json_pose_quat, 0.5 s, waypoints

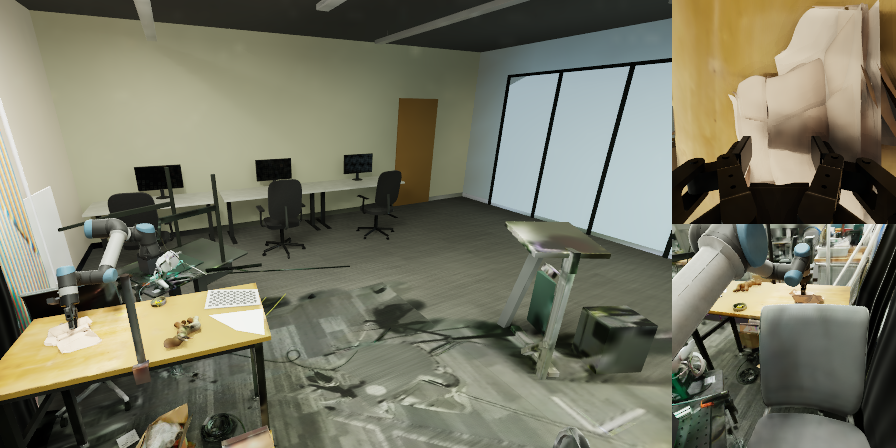R 738 607 51, 25 48 -84, -39 -74 -54, 54. Camera 1218 2457 1076, -80 -50 -33, -53 85 0
{"arm": {"position": [0.738, 0.607, 0.051], "rotation": [0.272, -0.932, 0.231, -0.069], "gripper": 0.054}}

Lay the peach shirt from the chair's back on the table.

{"arm": {"position": [0.737, 0.606, 0.042], "rotation": [0.265, -0.934, 0.232, -0.065], "gripper": 0.055}}
